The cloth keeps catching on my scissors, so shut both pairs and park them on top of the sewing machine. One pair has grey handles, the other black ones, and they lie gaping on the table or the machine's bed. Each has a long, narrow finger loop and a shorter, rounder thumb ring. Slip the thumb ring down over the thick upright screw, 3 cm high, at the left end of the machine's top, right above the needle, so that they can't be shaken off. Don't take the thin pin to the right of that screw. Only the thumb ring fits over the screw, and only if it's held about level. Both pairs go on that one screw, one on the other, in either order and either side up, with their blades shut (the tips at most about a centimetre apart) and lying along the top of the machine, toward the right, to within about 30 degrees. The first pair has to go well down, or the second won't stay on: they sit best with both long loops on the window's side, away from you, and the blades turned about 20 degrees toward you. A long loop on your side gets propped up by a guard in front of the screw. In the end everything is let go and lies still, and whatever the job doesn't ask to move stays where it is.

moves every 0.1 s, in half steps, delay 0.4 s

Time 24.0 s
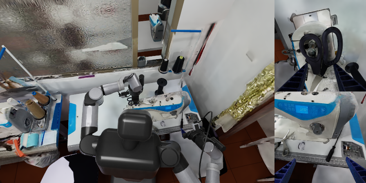C559 R596789349474557578595499532103e587734236 L499784397500600501498499600056e439709366

hold
hold
R494504502494506506500 L499490498
R487508501491510513500 L499480498
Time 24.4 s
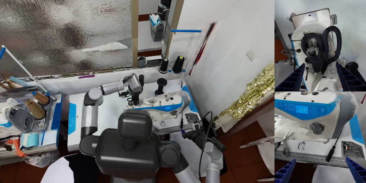C559 R596789349474557578595499532103e587733236 L499784397500600502498498600067e438708366

R469518503485518524500e513484506 L500456500
R460524504477528534500 L500438500
R451526505473532536500 L477440498502500499537
R451530505472534537500 L455450493502500499537
R447530506472534537500 L420470483500500500524
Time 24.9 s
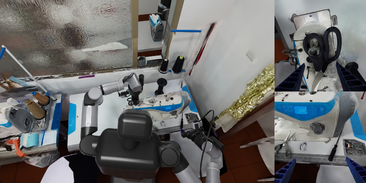C559 R594790350475559577596508525103e589731237 L498782397500600501498499600067e437707366

R448530505472538537500 L400482474502502499506
R446528504473538536500 L385494469
R447528506475538535500 L386496467
R446526509474540533500 L384496468
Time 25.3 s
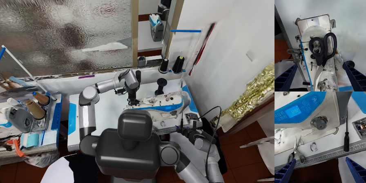C559 R586796351477567571593537495103e595724242 L491772396500600501498499600100e430702364

R446526509474542533500 L384496468
R445524511477542531500 L384496468e404504436
R447524510476544530500 L384496468e411504429
R445524511476544530500 L389496472
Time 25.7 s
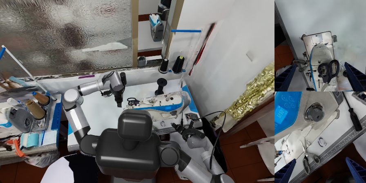C559 R576803352479575563572555458103e601723249 L466770390500600502498498600103e407699357

R447524513478546529500 L394496473
R447526510478548529500 L425496479
R445524511479548526500 L451496487
R447524510477548524500 L481498496
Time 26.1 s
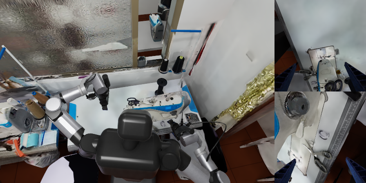C559 R566809354482582555538557427103e602737255 L442769384500600502499498600103e388699344

R445522511477548524500 L496500500
R447524510479550523500
R450528511480552520500
R449528509479552519500
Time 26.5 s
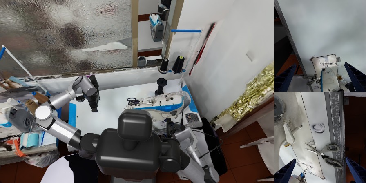C559 R558814355484587547501548412103e598753261 L428768380500600502499498600103e379697333

R449526509479552519500
R449528509480554517500
R451528508479556516500
R451526505480552513500
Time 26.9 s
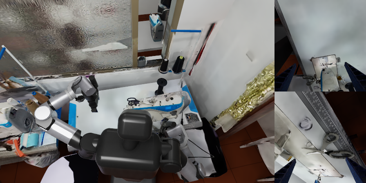C559 R547820357487592537455528415103e585770271 L427768380500600502498498600103e379697332

R455524508482548512500e454522539
R464520504487534509500e486508533
R479514504492522503500
R489506502496510500500
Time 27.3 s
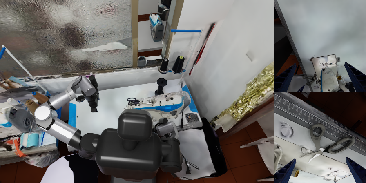C559 R537826359489595528421509439103e570781278 L427768380500600502498498600103e379697332

R496502500e505498508
Re510498505
hold
hold
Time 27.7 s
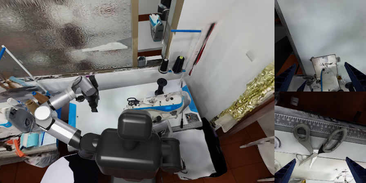C559 R531829359490597523409500459103e564783283 L427768380500600502498498600103e379697332

hold
R498512501500502500500
R499524503
R502536499498504501500e520494494
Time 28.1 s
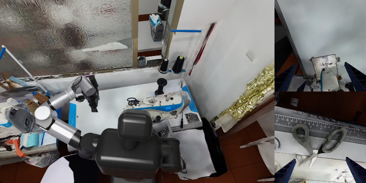C559 R531829359490597522409500459103e564783284 L427768380500600502498498600103e379697332

R503538501e524492496
R503534501
R499528503
R501524502
R500520500
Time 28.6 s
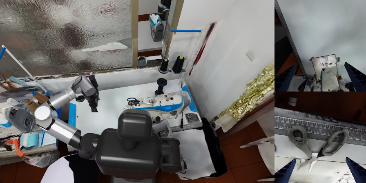C559 R531834360490597523408500461103e566783284 L427768380500600502498498600103e379697332

R500514500e512496504
R500510500e514496507
R501504502501500497460
R500502500500500500460
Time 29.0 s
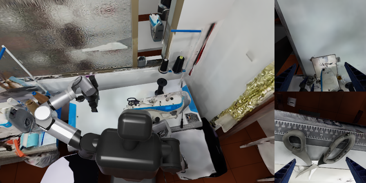C559 R530840361490597522408499461103e567783284 L427768380500600502498498600103e379697332

R502500499500500500460
R503500501500502500460
R503500501500502500460
R502500499500500500460
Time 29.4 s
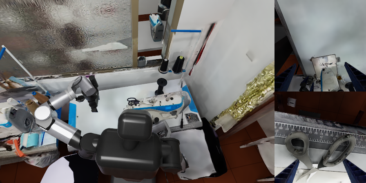C559 R530841361490597522408500461080e568782284 L427768380500600502498498600103e379697332

R502500499500500500460
R502486499
R502470499
R499462503
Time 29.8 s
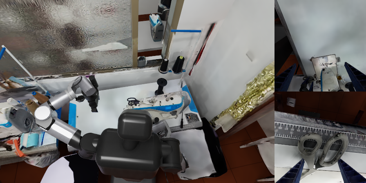C559 R530841361490597522408500461069e568782284 L427768380500600502498498600103e379697332

R499460506
R498474504
R496488505
R498498501
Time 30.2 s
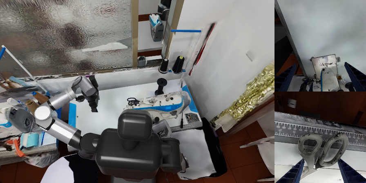C559 R531838361490597521408500461069e568782285 L427768380500600502498498600103e379697332

R497498502
R497498502
hold
hold
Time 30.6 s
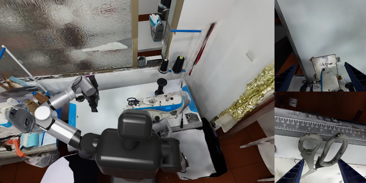C559 R531834361490597522408500461069e569782286 L427768380500600502498498600103e379697332

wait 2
R502494496499490498490
R506492494498480497490
R518484488497464495490
R522478483496450493490
R528474484496442493490e573460536
R527472483497438495490e578452540
R530472490498436489490
R523470495497436488490
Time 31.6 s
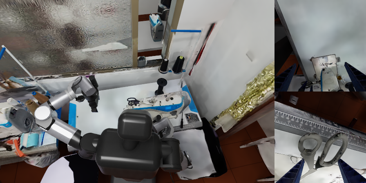C559 R531832359488598517418500442069e575779289 L427768380500600502498498600103e379697332

R517468501497436485490
R518468505499436484490e539440575
R513464506497434485490e537432579
R519464507496434483490
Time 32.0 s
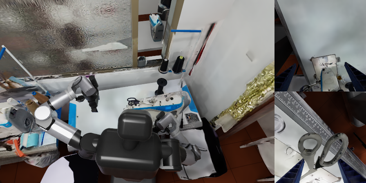C559 R536827355486599510449501414069e587772296 L427768380500600502498498600103e379697332

R507454510500434488490
R498444511499434491490
R488430515501434494490e500432574
R481424519502434496490e499422572
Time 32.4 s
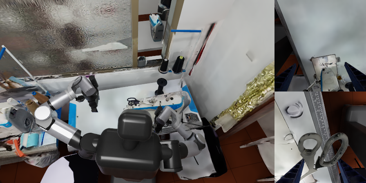C559 R538818355495600502503502400069e594760313 L427768380500600502498498600103e379697332

R484420523504434495490
R479420519503434498490
R477424520502434499490
R478426521501434497490e477420553
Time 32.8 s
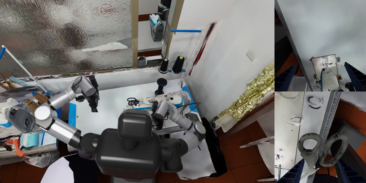C559 R536806357499600500551500414069e593750327 L427768380500600502498498600103e379697332

R479440523501434494490e472422549
R479454523498434494490
R478466521496432493490
R479470523496432493490e460446533
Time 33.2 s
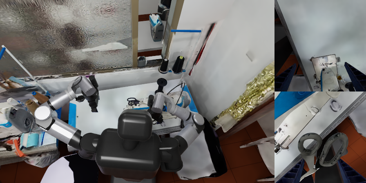C559 R531790360500600501587500451069e589737339 L427768380500600502498498600103e379697332

R479472523494434494490
R477474524494434494490
R478474521491434494490
R478472521491434494490e457448518
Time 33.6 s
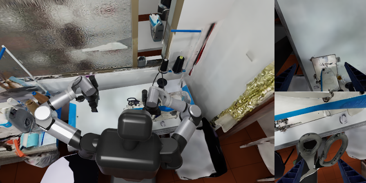C559 R527781364504600500600496501069e581725348 L427768380500600502498498600103e379697332

R479472523491434497490
R479474523491434497490
R475476528491436497490
R470478534492434495490
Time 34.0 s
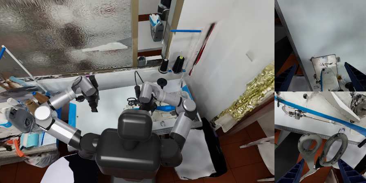C559 R521775368508600497586495551069e572716353 L427768380500600502498498600103e379697332

R458486549494436494490
R447494562497436495490
R442498573501438494490e414474503
R439500575500438493490e410472496
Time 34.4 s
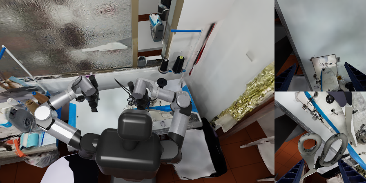C559 R516770373512599495549498587069e561708356 L427768380500600502498498600103e379697332

R445502574502444492490
R449508569502452492490
R461514554503464493490
R469518541502476496490
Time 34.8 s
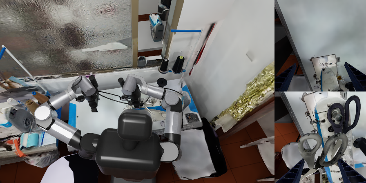C559 R504769385517599500499500600069e545704357 L427768380500600502498498600103e379697332

R483516530502486496490e462496489
R489512519502492496490e472492490
R500502514
R500500504
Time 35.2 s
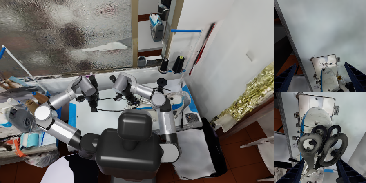C559 R494772398521597508465500594069e529704355 L427768380500600502498498600103e379697332

R502498503
hold
hold
hold
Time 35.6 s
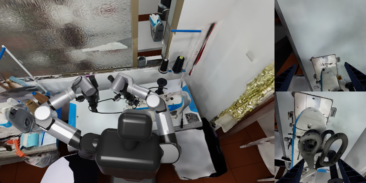C559 R491774401522597510460500591069e524704354 L427768380500600502498498600103e379697332

hold
R508504502
R517508504498500501490
R522512505
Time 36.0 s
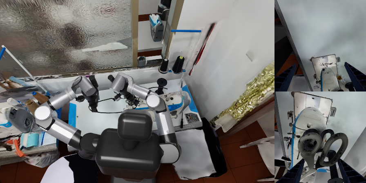C559 R492774401522597510460500592069e524704354 L427768380500600502498498600103e379697332

R524514504497500502490
R516520502
R508526502
R502526499
R502524499e498500501
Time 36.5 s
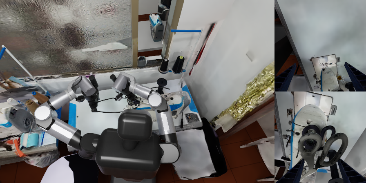C559 R495775402522597509460500592069e527704355 L427768380500600502498498600103e379697332

R501520497e497498499
R504512500
R502506499
R502504499
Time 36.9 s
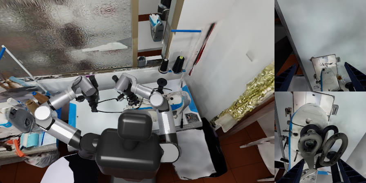C559 R496779402521598508460501592069e529706356 L427768380500600502498498600103e379697332

hold
hold
hold
hold
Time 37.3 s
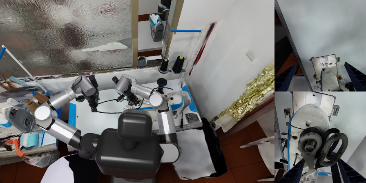C559 R496781402521597508460501592069e529705356 L427768380500600502498498600103e379697332

hold
hold
hold
R501504502
R501506502
R500504500500500500514
R500502500500500500513
R499500498500500500510
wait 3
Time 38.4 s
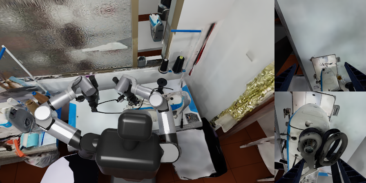C559 R497782402521597508460501592074e530706356 L427768380500600502498498600103e379697332

R498488501
R498478501
R496458500
R496446498
R493436500
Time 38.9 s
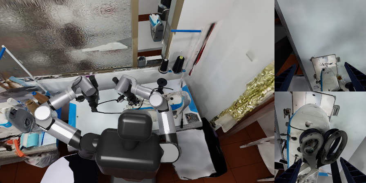C559 R497782402521597508460501592080e530705356 L427768380500600502498498600103e379697332

R489434498
R489446498
R492462498
R496480498
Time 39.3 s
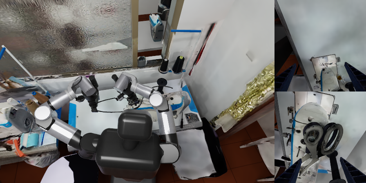C559 R496774402521597508460501592080e529702355 L427768380500600502498498600103e379697332

R496492498
hold
hold
hold
